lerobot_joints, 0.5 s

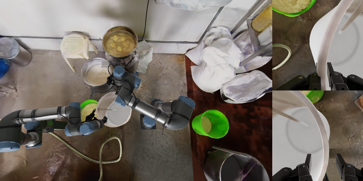R joints -29 -69 -103 -99 103 -8, 223 -273 635, -20 7 -98, 91 -35 -21, 44. L joints 186 -107 -79 -73 100 -133, -15 -140 575, 19 -17 -97, 73 -63 25, 13. Camera -100 -391 1772, 28 -1 -96, -3 -100 1
{"right_j1.pos": -28.6, "right_j2.pos": -69.2, "right_j3.pos": -103.1, "right_j4.pos": -99.4, "right_j5.pos": 102.6, "right_j6.pos": -8.4, "right_grip.pos": 50, "left_j1.pos": 186.4, "left_j2.pos": -106.7, "left_j3.pos": -79.4, "left_j4.pos": -73.4, "left_j5.pos": 99.8, "left_j6.pos": -132.7, "left_grip.pos": 15}

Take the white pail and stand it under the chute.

{"right_j1.pos": -29.8, "right_j2.pos": -70.0, "right_j3.pos": -106.5, "right_j4.pos": -95.8, "right_j5.pos": 104.6, "right_j6.pos": -9.8, "right_grip.pos": 39, "left_j1.pos": 186.4, "left_j2.pos": -106.7, "left_j3.pos": -79.4, "left_j4.pos": -73.4, "left_j5.pos": 99.8, "left_j6.pos": -132.7, "left_grip.pos": 0}
